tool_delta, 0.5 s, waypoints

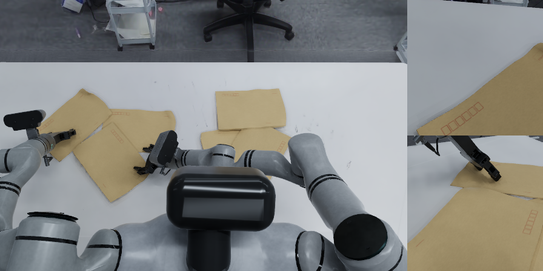R -192 927 378, -75 61 26, 33 0 94, 64. L -472 926 468, -11 78 61, 98 0 18, 64. Camera 944, 0 89 45, 100 0 0

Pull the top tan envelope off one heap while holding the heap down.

R500500500500500500500 L499447501500500500500
